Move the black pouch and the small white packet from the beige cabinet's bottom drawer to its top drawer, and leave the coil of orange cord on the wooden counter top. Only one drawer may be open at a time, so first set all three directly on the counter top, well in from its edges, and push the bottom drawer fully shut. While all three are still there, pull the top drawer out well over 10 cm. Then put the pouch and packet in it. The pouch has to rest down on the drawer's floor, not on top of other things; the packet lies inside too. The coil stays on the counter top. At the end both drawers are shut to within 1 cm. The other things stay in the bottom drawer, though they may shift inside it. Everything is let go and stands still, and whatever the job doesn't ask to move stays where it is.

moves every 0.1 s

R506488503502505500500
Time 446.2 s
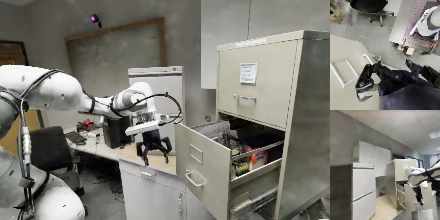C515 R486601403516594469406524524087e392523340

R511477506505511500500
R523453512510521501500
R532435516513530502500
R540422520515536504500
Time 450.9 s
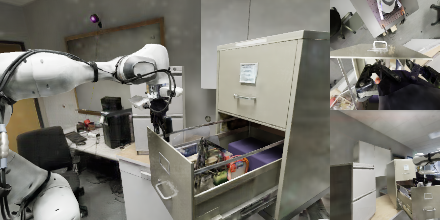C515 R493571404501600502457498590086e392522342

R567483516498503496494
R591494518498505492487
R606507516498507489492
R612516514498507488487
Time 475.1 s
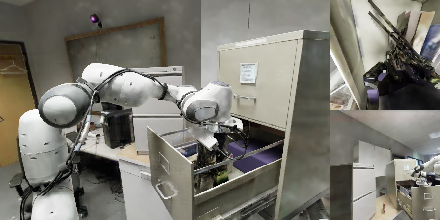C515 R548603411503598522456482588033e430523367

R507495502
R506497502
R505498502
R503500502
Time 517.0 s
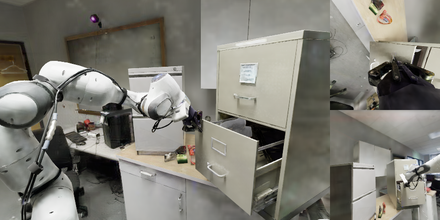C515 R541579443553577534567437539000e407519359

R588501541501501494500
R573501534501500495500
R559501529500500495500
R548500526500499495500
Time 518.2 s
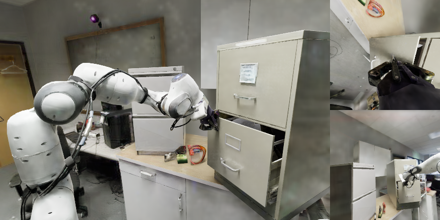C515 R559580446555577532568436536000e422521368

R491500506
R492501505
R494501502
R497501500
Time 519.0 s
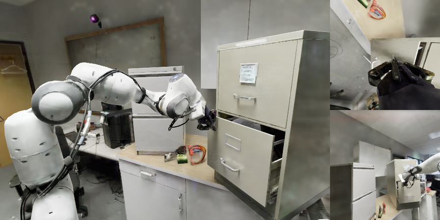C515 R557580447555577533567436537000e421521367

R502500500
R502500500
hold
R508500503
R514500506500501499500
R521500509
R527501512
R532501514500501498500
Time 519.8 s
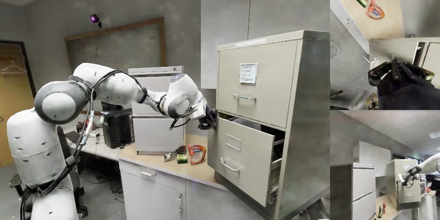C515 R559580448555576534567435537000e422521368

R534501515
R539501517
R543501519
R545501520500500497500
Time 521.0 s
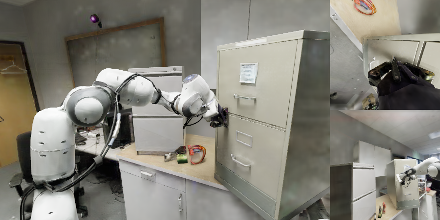C515 R575580456558574534564433537000e435526377

R520501508
R518501507
R518501507
R518501507
R518501507
R518501507
R518501507
R518501507
R518501507
R518501507
R518501507
R510492495500500499514
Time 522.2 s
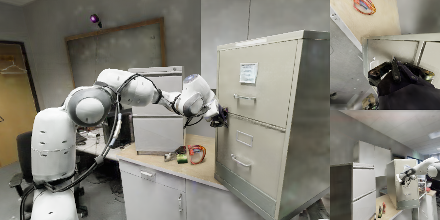C515 R575580456558574534565433537001e435526376

R503482484500500499508
R494463465500501498519
R487443448501502495509
R484428440502505492520
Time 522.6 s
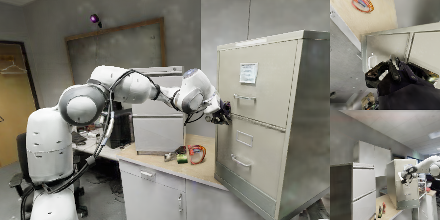C515 R575570448561571534562430535020e431524373

R480424440502507490510
R483423445503508487517
R489424450502510485508
R498438458502510486511
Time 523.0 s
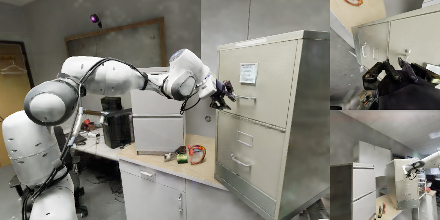C515 R572544433573560533553420528039e420520365

R505451467503510488500
R518478482502508492505
R530499494501506495500
R535512502500505498500
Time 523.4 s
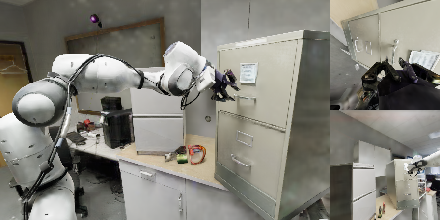C515 R574535427579553531548415524044e417520363

R538517507500504499500
R537514508500504499500
R535511507500503499500
R527505505500503499500
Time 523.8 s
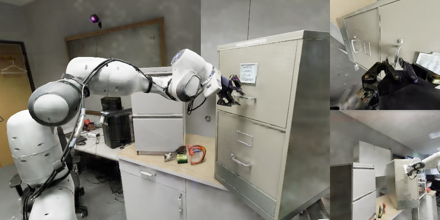C515 R581540429579553530548415523044e423521366

R520501502500503499500
R515498501500503499460
R512497500500503499460
R511497500500503500460
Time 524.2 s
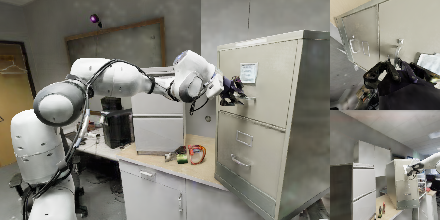C515 R582540429580552530547415523025e425521367

R511498500500503500469
R510501499500502500480
R508504498499502501488
R508504498499502501488
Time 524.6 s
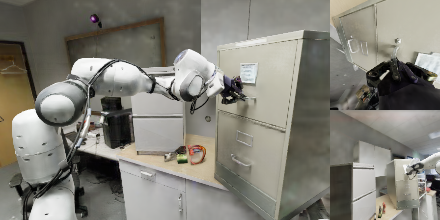C515 R583539430580552529547414523012e426522367

R508504498499502501488
R507504498
R507504498
R507504498
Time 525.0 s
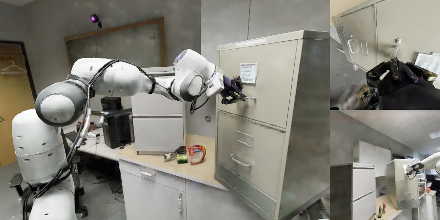C515 R583539430581552529547415523012e426522367

R507504498
R507504498
R507504498
R507504498
R498504494
R489504490
R480504485
R471504481
R461504476
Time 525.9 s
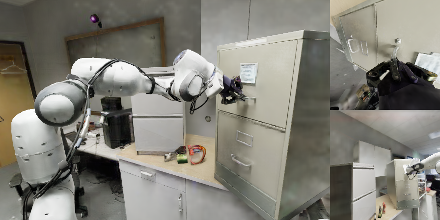C515 R582539429581551529546414522012e424521367

R453504472
R441504467
R431504462
R417504456
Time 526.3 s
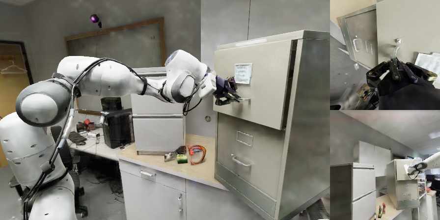C515 R574539425581551528546414522012e416520362

R406504450
R398504446
R393504444
R390504443
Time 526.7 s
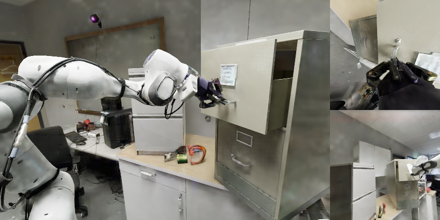C515 R554539416581552529547414522012e397520353

R390504442
R390503443
R391503443
R394503445
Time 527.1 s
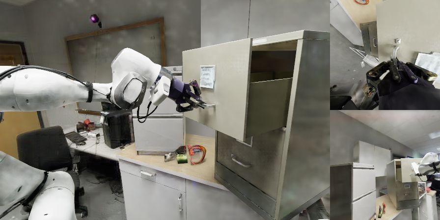C515 R531539405580553529549415522012e375528342

R397503446
R409503452
R420503457
R432502463
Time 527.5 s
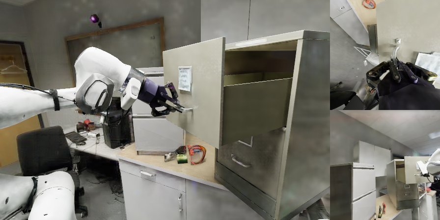C515 R510539395579554529549416521012e356542333

R441502467
R446502470
R449502471
R452502472
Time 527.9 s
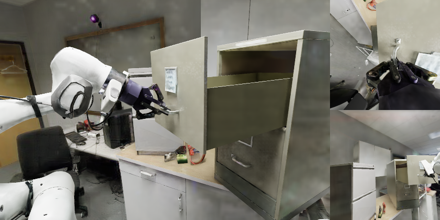C515 R498539389579554529549416521012e347554329

R454502473
R463502478
R473502482
R481502486
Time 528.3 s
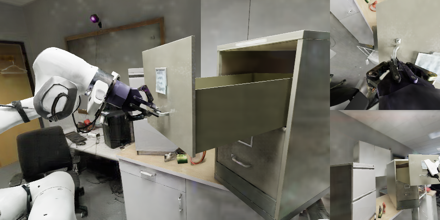C515 R491539386580553529549415521012e343562327

R486502489
R488502490
R489502490
R489502490
R489502490
R489502490
R489502490
R489502490
R489502490
R489502490
R489502490
R495501495
R502500500
R502500500498500498527
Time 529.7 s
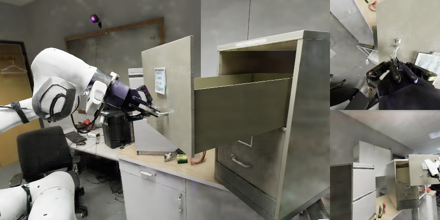C515 R491539386580553528549415521012e342562327

R501500500498500498527
R501500500499500498527
R501501500499500499518
R489496500498498499509
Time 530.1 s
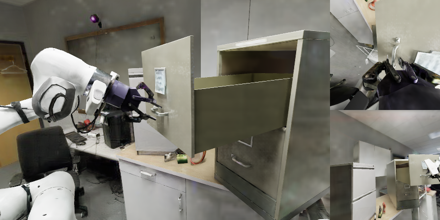C515 R491539385581552528548415521040e342562328

R476490500497497500500
R463494515494491500500
R452501531490485501500
R445513554486477501509
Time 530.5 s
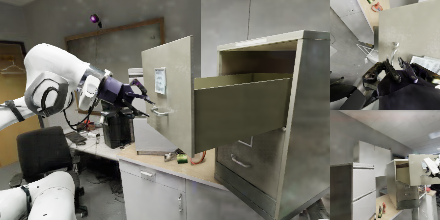C515 R484536389580553529546416529041e341565326

R441522570483472502509
R448532580482470504511
R457540584480470506500
R472548584479472507500
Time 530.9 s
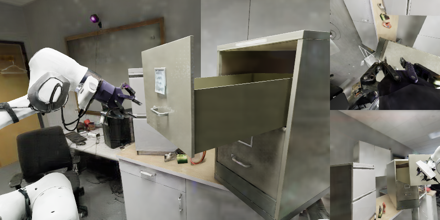C515 R470543411570560538536424554053e346564319

R484554586478475509500
R495558587478477510500
R502556588479478510500
R507555589479479510500
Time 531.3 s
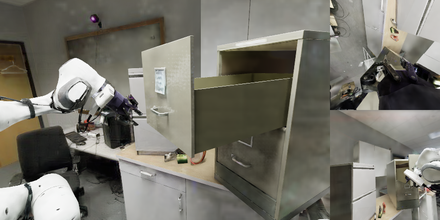C515 R467560434558573536528440575053e357548322

R509554589480480510500
R511555590480480510500
R511556590481481509500
R513557589482480507500
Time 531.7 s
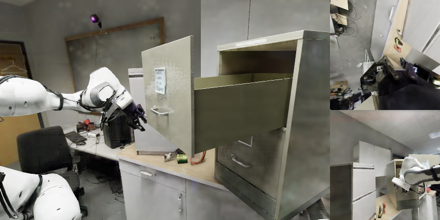C515 R470577457546584530519458589053e374529339

R515557586482480504500
R518557583483480501500
R520558582484480500500
R520559581485480498500
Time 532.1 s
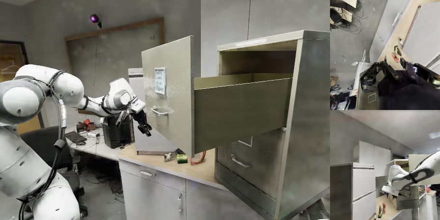C515 R474595480539589523503473596053e395520360

R521559581486480497500
R521561580488480496500
R521563579489481496500
R522565577491483497500
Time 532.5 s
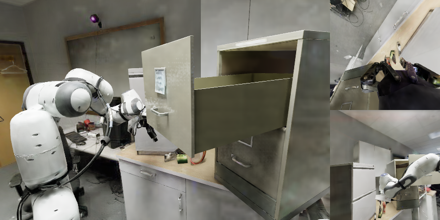C515 R480614500539590519482487598053e416523380

R522567575492484497500
R522567570493486497500
R521567564494488496500
R522566555495491496500
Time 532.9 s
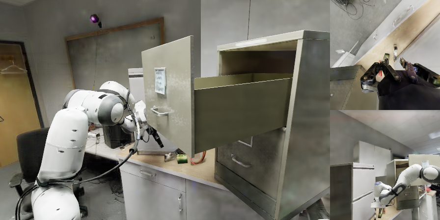C515 R487634517538591517469495595053e434534397

R523565547496494496500
R520552537498496496500
R516539530499497496500
R509520522500498496500
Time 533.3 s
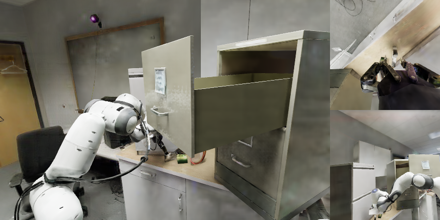C515 R494652525539591516465499594053e443546409

R504505516500498496500
R500496511500499496500
R498492508500499497500
R497493505500499497500
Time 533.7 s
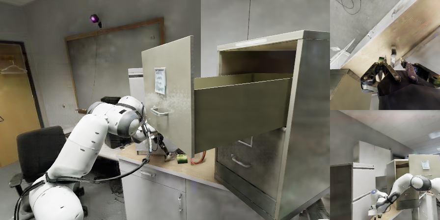C515 R495653528539591517465498594053e444549411

R497495503500499497500
R497496502499499497500
R498497500
R499497499
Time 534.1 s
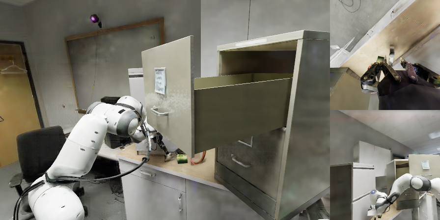C515 R494653529541590517464499593053e443549412

R501498497
R501498496
R501498496
R500498497
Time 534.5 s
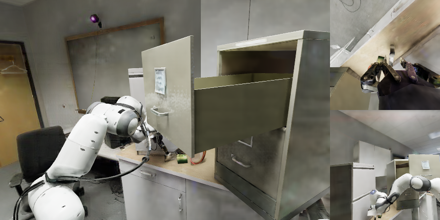C515 R494653529541589517464499593053e442549412

R499498498
R499499498
R498500498
R498500499
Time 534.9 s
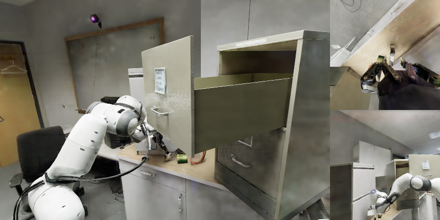C515 R495652529542589516464500593053e442549412

R498501499
R498501499
R500512499500499501500
R502523499500498501500
R504528500
R506531503501497501500
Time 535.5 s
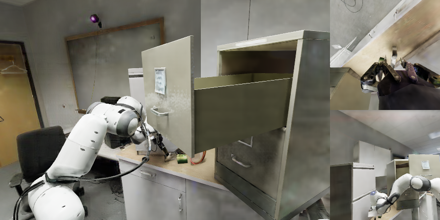C515 R495656527542590515464502593053e443550412

R506529507502497501500
R505527509503497501500
R503520510503498501500
R502513510503498501500
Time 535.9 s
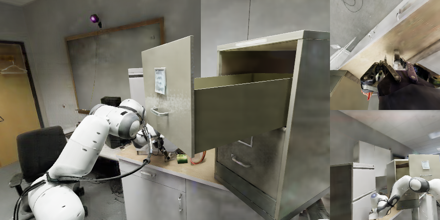C515 R496662526541590515462502593053e444552413

R502508511503499501460
R502506511503499500460
R502506511503499500460
R503506510502499500460
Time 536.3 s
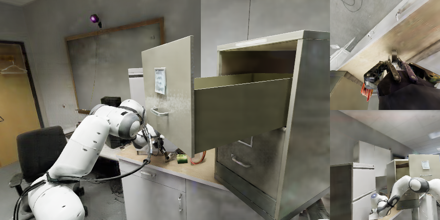C515 R496662527541590516462501592024e444552414

R503506509502499501470
R503505507501499501480
R502505505501499501483
R501505503500499501483
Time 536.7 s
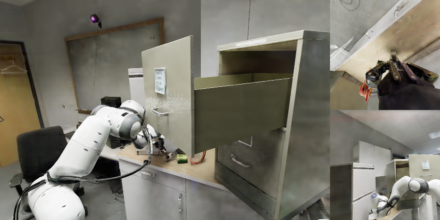C515 R496662529541590518462499592016e445553414

R500505501500499500483
R499505499
R499505498
R499504498
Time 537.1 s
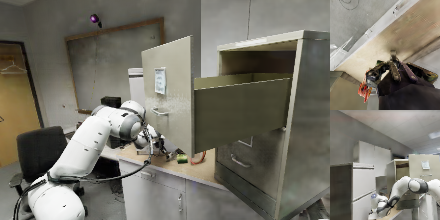C515 R497662530541589519461499592015e444553414

R499504498
R499504497
R499504497
R499504497
R499504497
R498487497
R498471498
R493443500499499501490
R487417501499498502490
R480395501500497502490
R474383503501496502490
